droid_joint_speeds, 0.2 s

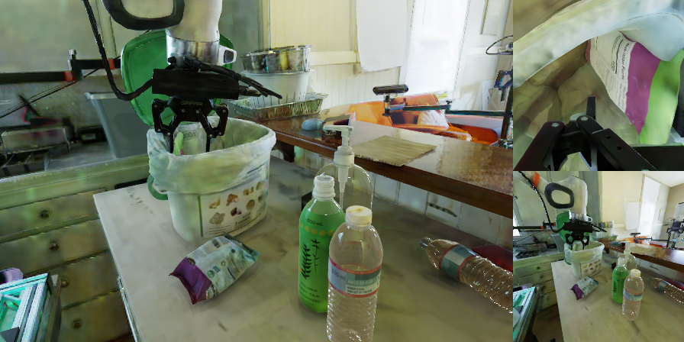R joints 3 -20 6 -139 20 116 -78, 411 125 198, -7 27 -96, -96 24 13, 67. Camera 286 -507 368, 37 87 -34, 91 -41 -4

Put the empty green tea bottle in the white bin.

[-0.04, -0.10, -0.05, 0.29, -0.05, -0.36, 0.11, 0.23]
